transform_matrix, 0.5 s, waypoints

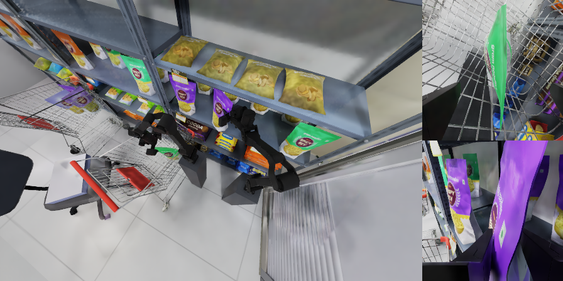R 292 121 237, 51 85 -14, 85 -52 -5, 23. L -20 478 -24, 13 -3 -99, 92 37 11, 86. Camera -213 -17 815, 43 19 -89, 45 -89 3
right matrix: 0.116 0.850 0.514 0.292 0.093 -0.525 0.846 0.121 0.989 -0.051 -0.140 0.237; gripper: 0.023
left matrix: -0.365 0.921 0.135 -0.020 0.927 0.373 -0.034 0.478 -0.082 0.113 -0.990 -0.024; gripper: 0.086

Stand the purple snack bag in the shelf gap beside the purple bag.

right matrix: 0.103 0.860 0.501 0.312 0.078 -0.509 0.857 0.135 0.992 -0.049 -0.120 0.227; gripper: 0.017
left matrix: -0.365 0.921 0.135 -0.020 0.927 0.372 -0.036 0.478 -0.084 0.112 -0.990 -0.024
